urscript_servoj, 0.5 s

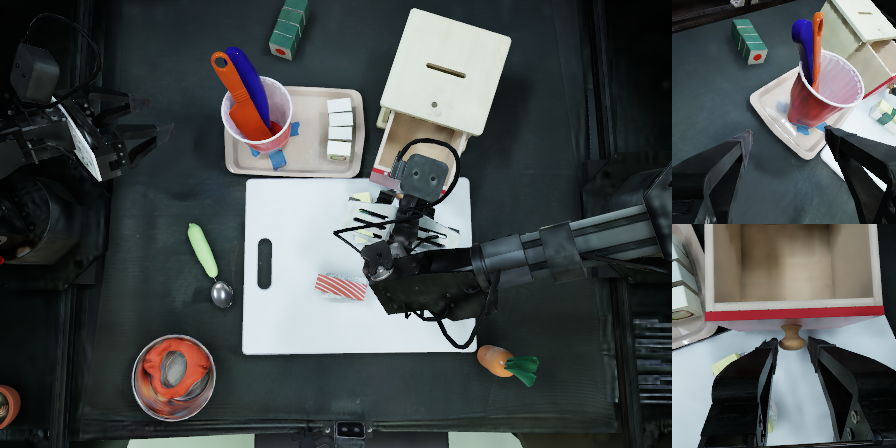R joints 13 26 7 -33 82 135, 26 -85 61, 61 -20 -77, -32 -95 -1, 24. L joints 32 -54 81 -29 -1 6, 131 258 135, 47 -76 -44, -69 -63 35, 60. Camera -99 17 713, 14 0 -99, -1 -100 0
servoj([0.2289, 0.4541, 0.1202, -0.5771, 1.4260, 2.3537]) # right
rq_move(155) # right
servoj([0.5571, -0.9505, 1.4104, -0.5082, -0.0227, 0.1034]) # left
rq_move(0) # left

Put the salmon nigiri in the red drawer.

servoj([0.2268, 0.4529, 0.1233, -0.5743, 1.4221, 2.3467]) # right
rq_move(70) # right
